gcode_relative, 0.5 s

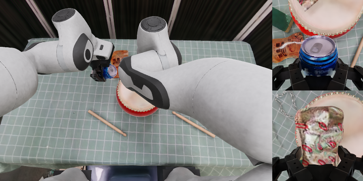R 456 -89 175, 0 -1 -100, -52 85 0, 78. L 477 97 177, -5 -20 -98, -98 20 1, 62. Camera 123 -38 854, 36 -1 -93, 0 -100 1

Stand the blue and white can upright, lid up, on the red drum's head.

T1 G91 G1 X0.3 Y0.0 Z-1.6 A0.0 B0.0 C0.0 S39.4
T2 G91 G1 X-9.6 Y-14.1 Z16.2 A-7.0 B1.5 C4.4 S21.8
